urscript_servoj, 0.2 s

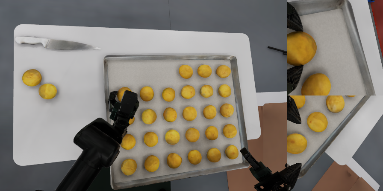R joints 49 -44 -30 -136 -105 24 -70, 267 -459 123, 35 -35 -87, -71 -71 0, 83. L joints -29 24 -39 -90 52 51 27, 549 86 23, 61 -21 -76, -32 -95 0, 70. Camera 449 196 857, 11 -23 -97, -2 -97 23
servoj([0.8563, -0.7711, -0.5258, -2.3673, -1.8343, 0.4233, -1.2264]) # right
rq_move(34) # right
servoj([-0.5015, 0.4171, -0.6860, -1.5722, 0.9103, 0.8838, 0.4653]) # left
rq_move(67) # left

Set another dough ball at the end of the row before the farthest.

servoj([-0.5023, 0.4135, -0.6970, -1.5554, 0.9045, 0.8762, 0.4499]) # left
rq_move(32) # left
